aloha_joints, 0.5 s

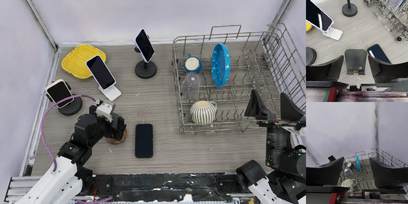R joints 27 1 28 4 29 -3, 177 -308 373, 89 -9 44, 1 -98 -21, 87. L joints -22 38 15 -3 4 2, 238 195 103, 80 -41 -45, -45 -89 0, 86. Camera -161 16 945, 50 2 -87, -1 -100 -3
[-0.391, 0.660, 0.255, -0.060, 0.071, 0.040, 0.99, 0.474, 0.017, 0.486, 0.062, 0.514, -0.044, 1.00]

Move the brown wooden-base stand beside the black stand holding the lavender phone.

[-0.391, 0.660, 0.261, -0.060, 0.071, 0.040, 0.53, 0.474, 0.017, 0.486, 0.062, 0.514, -0.044, 1.00]
